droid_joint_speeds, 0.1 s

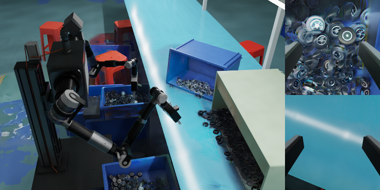R joints 140 -82 -105 -95 25 109 3, 588 -213 96, 50 19 -85, 36 -93 0, 57. L joints -100 -65 124 -117 -28 109 -35, 408 398 -117, -2 1 -100, -15 -99 -1, 54. Camera 212 -1491 1172, 11 82 -56, 99 -14 0

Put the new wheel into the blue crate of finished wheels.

[0.00, 0.00, 0.00, 0.00, 0.00, 0.00, 0.00, 0.33, -0.11, -0.01, -0.02, -0.10, -0.13, 0.22, -0.06, 0.34]
